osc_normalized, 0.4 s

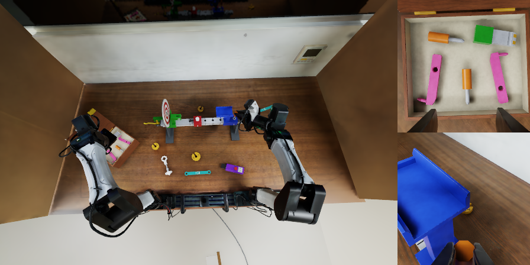R 383 -169 227, 61 70 -37, 75 -66 1, 13. L 270 452 196, 25 33 -91, 80 -59 0, 40. Camera 40 22 909, 35 0 -94, -3 -100 -1

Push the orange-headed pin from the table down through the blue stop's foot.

[-0.003, 0.002, 0.000, 0.000, 0.005, 0.000, 1.00, 0.000, 0.000, 0.000, 0.000, 0.000, 0.000, 0.14]
